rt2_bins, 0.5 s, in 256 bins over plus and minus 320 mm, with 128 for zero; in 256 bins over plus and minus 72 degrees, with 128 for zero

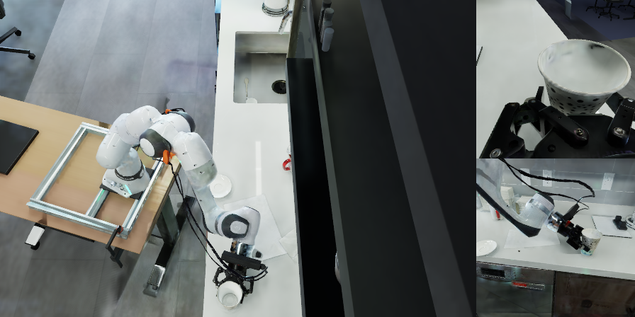R 614 -414 52, 4 -91 -41, -100 -4 0, 88. Camera 758 -748 1570, -17 52 -84, 95 31 0

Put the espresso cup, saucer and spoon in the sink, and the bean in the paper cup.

0 126 150 132 129 128 128 0
